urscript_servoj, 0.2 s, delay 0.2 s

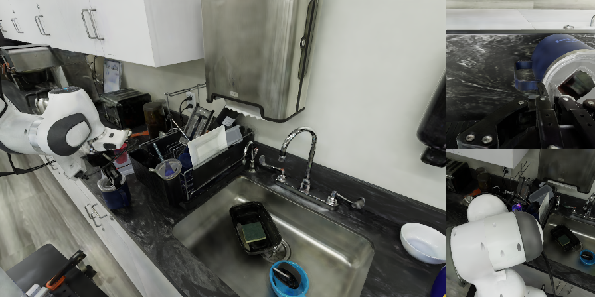R joints 6 -7 20 -161 5 163 32, 375 170 114, 14 4 -99, 19 98 7, 8. Camera 71 -457 597, 73 46 -51, 52 -85 -2
servoj([0.1019, -0.1201, 0.3544, -2.8143, 0.0877, 2.8508, 0.5626])
rq_move(233)

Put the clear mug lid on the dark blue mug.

servoj([0.1028, -0.1170, 0.3538, -2.8143, 0.0892, 2.8531, 0.5609])
rq_move(249)
